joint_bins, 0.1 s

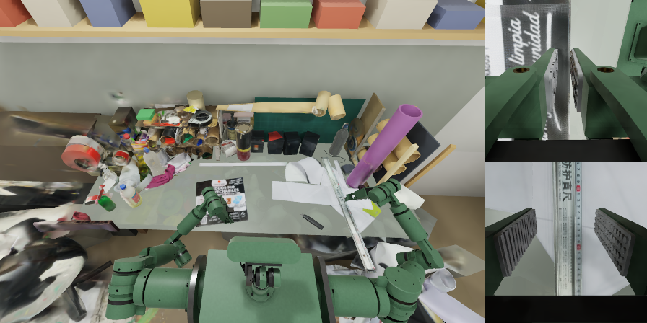R joints 149 -41 45 93 62 -94 -155, 507 -546 114, 32 3 -95, 10 -99 0, 54. L joints -113 -99 138 -106 -21 114 21, 395 133 30, 4 -24 -97, -99 -16 0, 12. Camera -90 38 1190, 62 3 -79, 4 -100 -1

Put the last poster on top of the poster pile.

128 128 128 128 128 128 128 168 128 128 128 128 128 129 128 120
